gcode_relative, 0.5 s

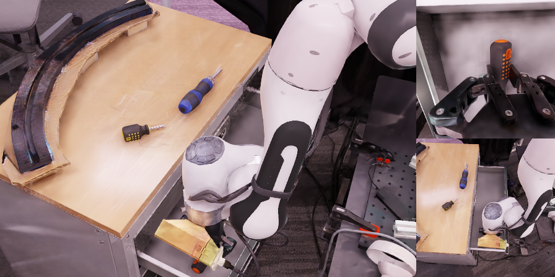R 454 281 -188, 0 0 -100, 99 -12 0, 28. Camera 199 846 827, 28 -63 -72, -91 -41 0

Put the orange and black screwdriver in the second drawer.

G91 G1 X0.4 Y0.5 Z0.1 A0.1 B-0.1 C0.3 S0.4
